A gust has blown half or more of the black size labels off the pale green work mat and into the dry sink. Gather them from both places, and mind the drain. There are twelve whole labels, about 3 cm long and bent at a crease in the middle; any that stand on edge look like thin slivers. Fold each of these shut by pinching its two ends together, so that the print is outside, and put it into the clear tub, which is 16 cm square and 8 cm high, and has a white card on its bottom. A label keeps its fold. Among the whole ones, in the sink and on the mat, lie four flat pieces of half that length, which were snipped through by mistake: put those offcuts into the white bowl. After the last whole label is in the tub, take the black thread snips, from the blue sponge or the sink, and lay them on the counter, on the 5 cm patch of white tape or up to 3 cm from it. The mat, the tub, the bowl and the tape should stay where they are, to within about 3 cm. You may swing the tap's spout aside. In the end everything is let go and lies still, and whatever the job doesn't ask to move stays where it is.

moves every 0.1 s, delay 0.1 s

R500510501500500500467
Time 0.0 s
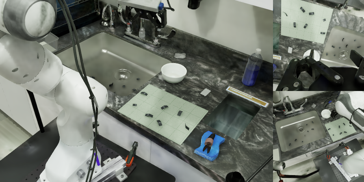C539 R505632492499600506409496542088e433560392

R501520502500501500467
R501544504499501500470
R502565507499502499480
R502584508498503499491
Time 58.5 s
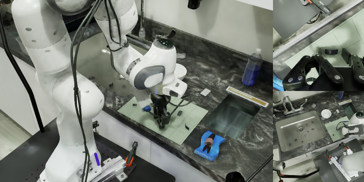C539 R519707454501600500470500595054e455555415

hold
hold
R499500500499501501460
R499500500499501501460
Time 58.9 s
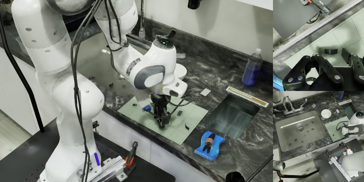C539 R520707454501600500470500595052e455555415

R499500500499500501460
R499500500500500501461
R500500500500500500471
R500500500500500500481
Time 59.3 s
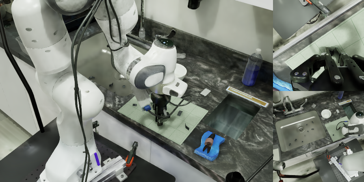C539 R519707454500600500471500596014e455555415

R500500499500499500491
R500500499500499500495
R500500499500499500495
R500500499500499500495
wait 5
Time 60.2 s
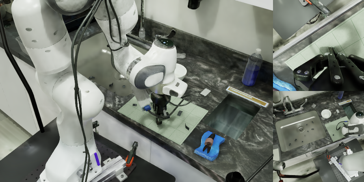C539 R519707454500600500471500596005e455555415

hold
hold
hold
hold
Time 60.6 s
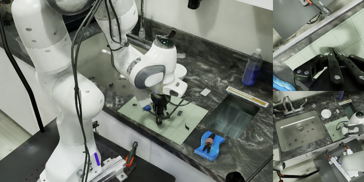C539 R519707454500600500470500595005e455555415

hold
R500492500
R500483500
R493470509
R485458518
R468460538500500500495
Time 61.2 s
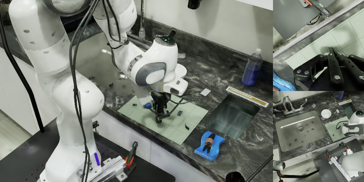C539 R518703455498600499469501595005e451555412

R453467553
R440476566500501501495
R433485571500501502495
R431489571499500503495
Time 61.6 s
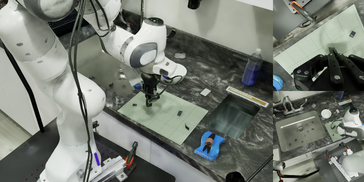C539 R507695469497600498467501594005e444555407

R434490570499500503495
R437490571499500503495
R438491572498501504495
R439493573497501505495
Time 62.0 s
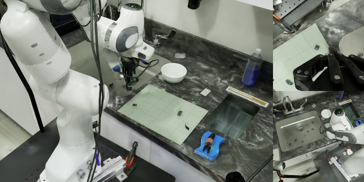C539 R487692490495600499464499593005e444555409

R439495574496501505495
R439496575496500505495
R438497575496500505495
R437498575496500505495
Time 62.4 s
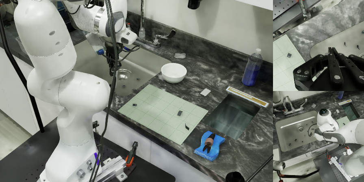C539 R466688513490599497460499592005e447555421

R437498576496501505495
R437498576496501506495
R437498577496501506495
R438499577496501506495
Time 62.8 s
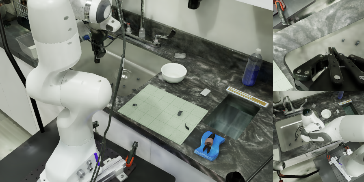C539 R450686531486599495458499591005e448556435

R437499578496501505495
R437499578496501505495
R436499579496501505495
R437499579496501504495
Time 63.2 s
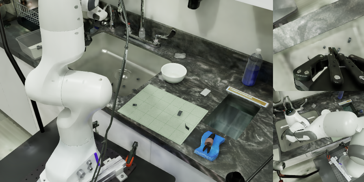C539 R432683552481598493455498590005e449561451

R438500579496501504495
R439501580496501503495
R440501580497500502495
R434503571497501501495
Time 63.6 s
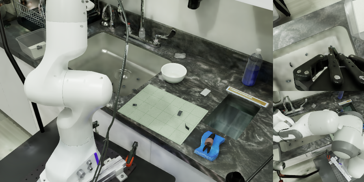C539 R410680575474596490453496588005e446573470

R427505561497501500495
R420514545497501500495
R416522533
R428538523498502498495
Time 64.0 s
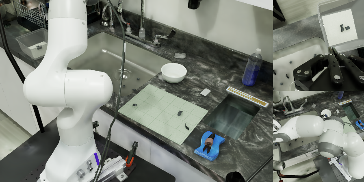C539 R390679587471595488451496587005e441586482

R442550518499503497495
R462554515499504497495
R476553514500504497495
R487543515501504497495
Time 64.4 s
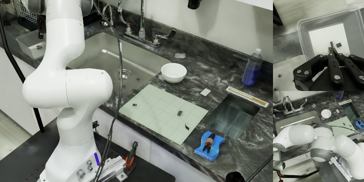C539 R372691589470594485450498587005e433598489

R492533514502504497495
R495520512502504496495
R497511510502504496495
R498507508502504496495
